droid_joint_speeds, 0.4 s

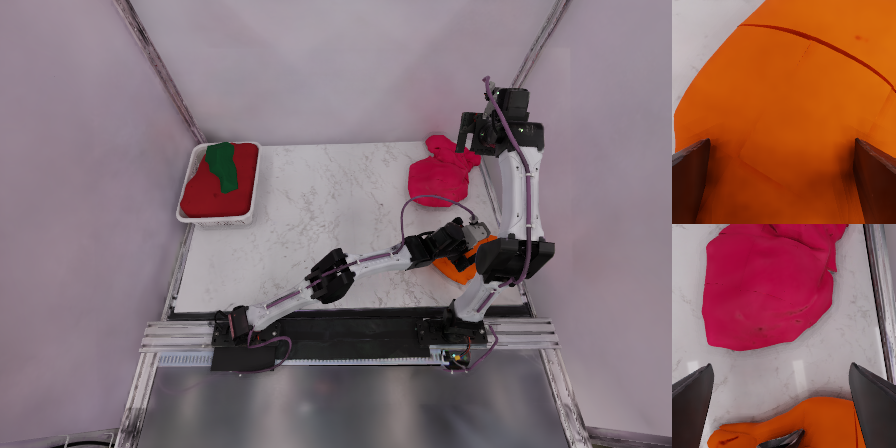R joints -8 102 120 -62 1 1, 438 -363 327, 73 -10 -68, -14 -99 0, 85. L joints -71 161 144 -7 0 1, 248 -382 73, 31 -86 -40, -94 -34 -1, 86. Camera -166 11 972, 49 2 -87, 0 -100 -3

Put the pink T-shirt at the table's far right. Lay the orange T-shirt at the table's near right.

[0.00, 0.00, 0.00, 0.00, 0.00, 0.00, 0.00, 0.00, 0.01, 0.01, 0.00, 0.01, 0.00, 0.00]
